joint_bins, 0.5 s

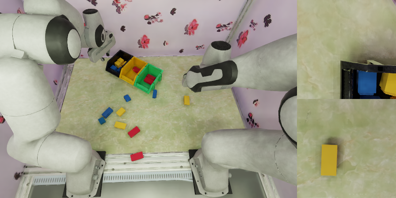R joints 1 -20 5 -167 1 147 52, 333 -278 187, 0 -2 -100, -4 -100 2, 56. L joints -13 23 8 -116 -6 138 -14, 599 255 159, -1 -1 -100, 85 -53 0, 37. Camera -115 1 851, 51 -1 -86, -2 -100 0

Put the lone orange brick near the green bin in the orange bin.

127 164 132 129 127 163 137 182 135 95 136 108 133 115 139 124
